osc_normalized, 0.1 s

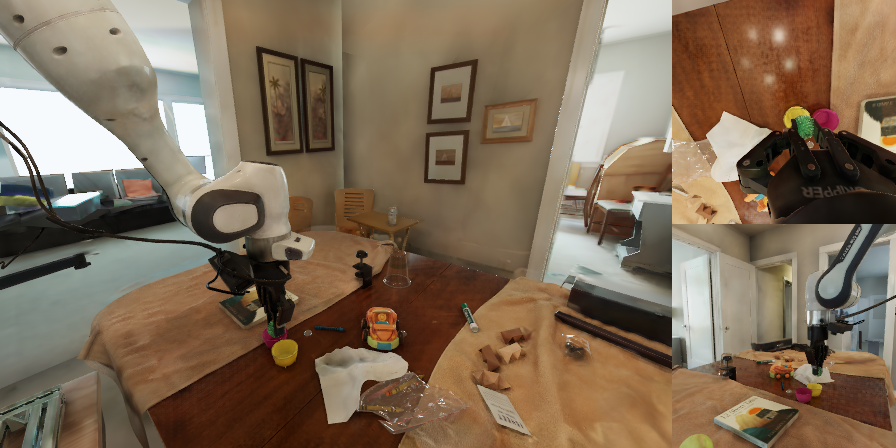R 451 -3 99, -1 0 -100, 6 100 0, 28. Camera 232 -455 476, 63 72 -29, 75 -66 -1

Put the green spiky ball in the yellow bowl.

[0.000, 0.000, 0.000, 0.000, 0.000, 0.000, 0.99]
